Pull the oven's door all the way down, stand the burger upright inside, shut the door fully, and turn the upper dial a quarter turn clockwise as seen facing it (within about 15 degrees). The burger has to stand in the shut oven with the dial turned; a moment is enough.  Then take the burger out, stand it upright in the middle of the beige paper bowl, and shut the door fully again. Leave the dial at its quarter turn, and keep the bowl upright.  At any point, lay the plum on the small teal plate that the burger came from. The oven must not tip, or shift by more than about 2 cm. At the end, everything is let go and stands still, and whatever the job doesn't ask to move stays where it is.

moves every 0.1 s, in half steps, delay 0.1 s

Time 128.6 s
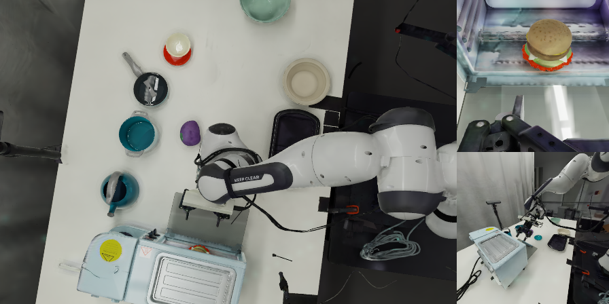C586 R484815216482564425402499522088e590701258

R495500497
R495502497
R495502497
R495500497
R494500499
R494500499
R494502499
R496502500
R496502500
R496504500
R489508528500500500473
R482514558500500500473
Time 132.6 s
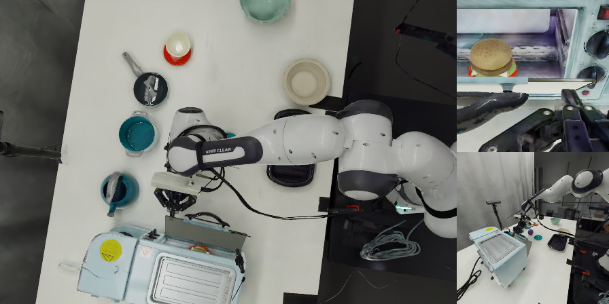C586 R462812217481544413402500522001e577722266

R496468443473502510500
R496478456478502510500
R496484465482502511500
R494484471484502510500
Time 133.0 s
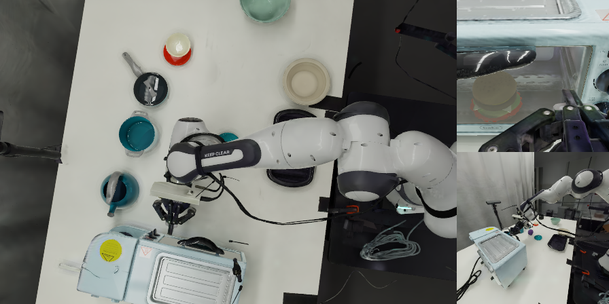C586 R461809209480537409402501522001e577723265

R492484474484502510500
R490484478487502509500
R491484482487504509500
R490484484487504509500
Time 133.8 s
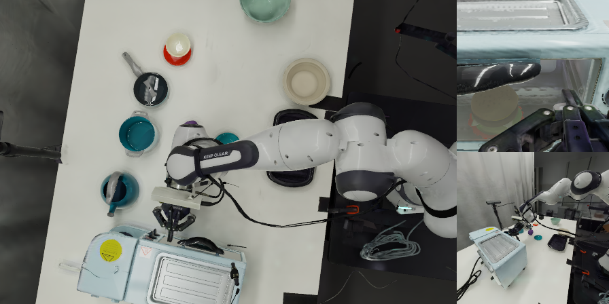C586 R461809205480532407402501522001e576725265

R490484480489502508500
R490484480489502508500
R490484480489502508500
R490484480489502508500
R490484480489502508500
R490484480489502508500
R489488510489502508514
R489494539489502508510
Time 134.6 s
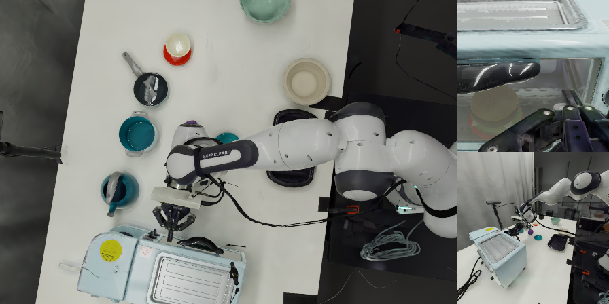C586 R461809205480531407402501522003e576726266

R489496561491504509508
R477500578489504510510
R468500582487506509510
R448500555482508511523
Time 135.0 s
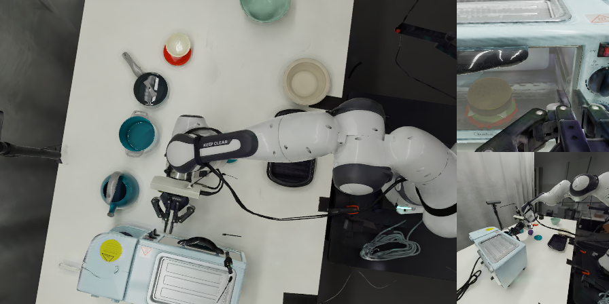C586 R459809215477528407403501524019e575729269

R434500527479508512515
R438498504480508510512
R448494480482506509507
R458490467488506507500
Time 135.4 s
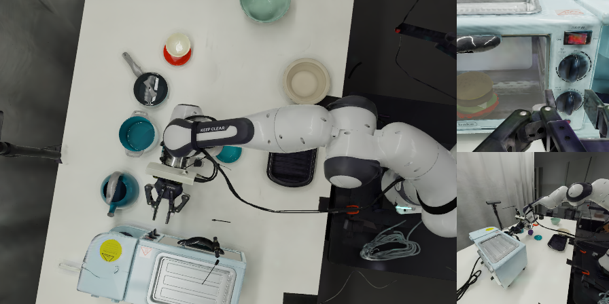C586 R453811218474521406404500526034e574737271

R467486462490504507500
R471484467493504506500
R472486474494506504500
R474488481495506502500
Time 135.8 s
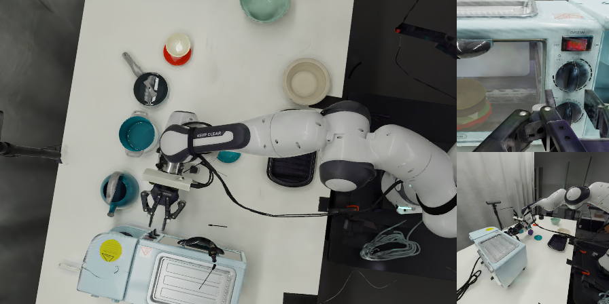C586 R451811213475519405403499525035e572740269

R475490484495508502500
R475490484495508502500
R475492484495508502500
R475492486495508502500
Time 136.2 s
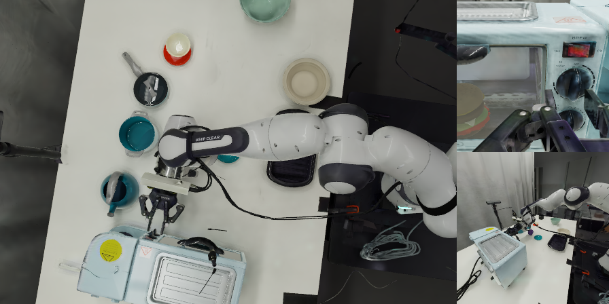C586 R450811210476519405403499525035e571741268

R477492492495508502500
R479490497495508502500
R480490500495508502500
R479490501495508502500
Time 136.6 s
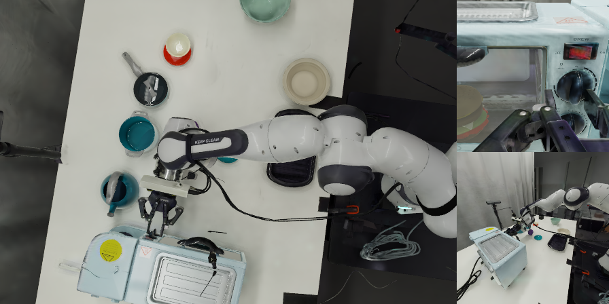C586 R449811209475518405403499525035e571742267

R485492500497506501500
R491496500
R496498498
hold
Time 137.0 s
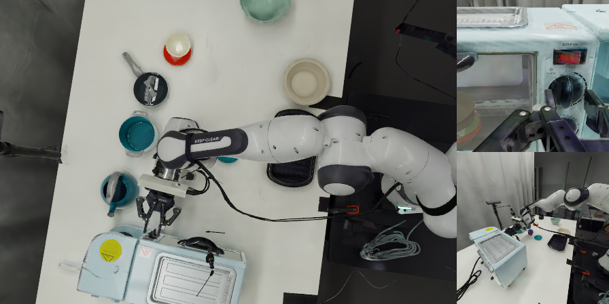C586 R447810209472517405404499528035e571742267

hold
hold
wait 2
R502500501499500502466
R502500501499500502466
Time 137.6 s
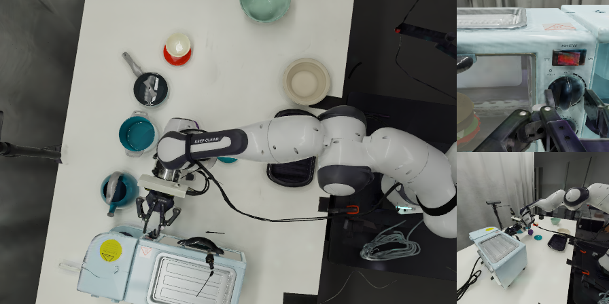C586 R447809209472517405404499528032e571742267

R502500501499500502468
R501502498499500502478
R501502498499500502486
R498502499501500503492
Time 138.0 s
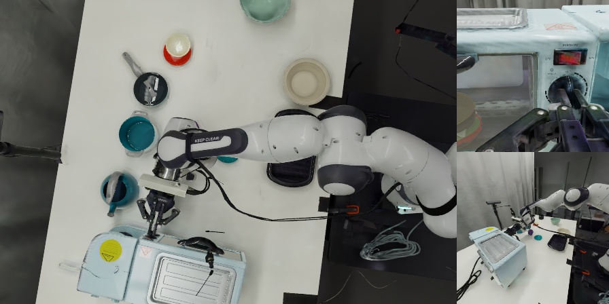C586 R447810209473516405404499528009e571742267

R498502499494506475491
R498502499486510449491
R498500499477518412492
R498500499469522386492
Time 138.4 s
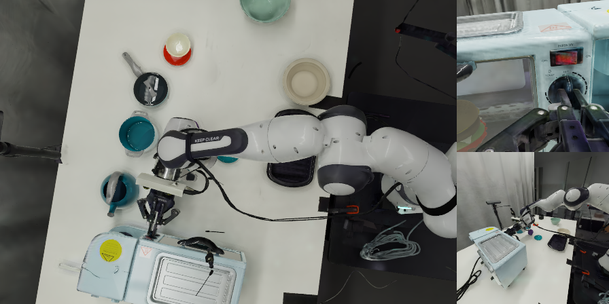C586 R448810209473516405407519530009e571742267

R496502500466524369492
R496502500465526362492
R494502499465526358492
R493502501466526356492
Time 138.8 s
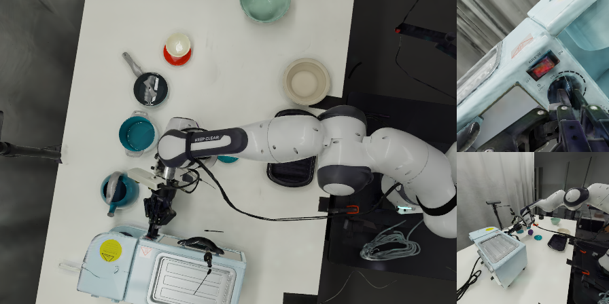C586 R448809209473515405443577528009e571742267

R491504500471524369491
R491504500477522383492
R491506500488516422492
R491506500497510454492
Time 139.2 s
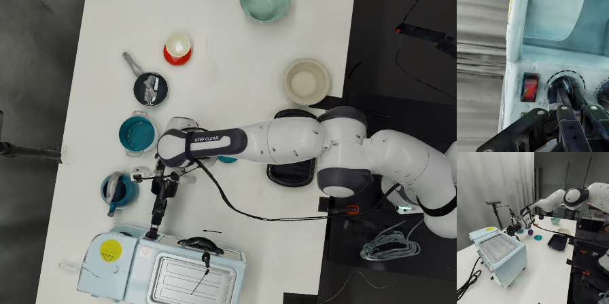C586 R448808209474515405498599516009e571742266

R491508500502506477492
R489508499504504486492
R489508499505504489492
R489508499506504492492
